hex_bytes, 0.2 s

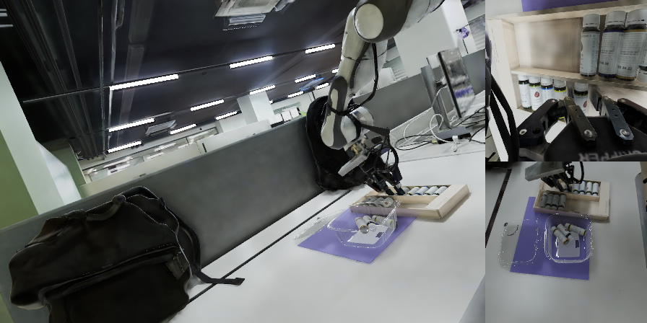R 435 339 842, 17 91 -37, -42 41 81, 29. Camera 362, -2 5 100, 93 37 0

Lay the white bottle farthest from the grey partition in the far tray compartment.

803804800800800800A78
